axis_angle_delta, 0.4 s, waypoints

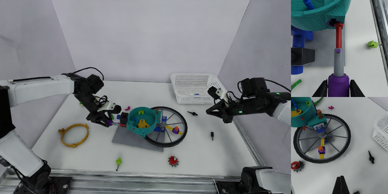R 256 -279 212, 42 62 -67, 83 -56 0, 0. L 239 182 138, -11 -49 -87, -98 17 3, 27. Camera -174 11 666, 75 0 -66, 2 -100 2

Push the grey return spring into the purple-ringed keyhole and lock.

right rotation: 0.13 -0.96 0.25 0.1
left position: 0.6 -0.3 0.1; rotation: -0.26 -0.96 0.01 1.9; gripper: 0.0
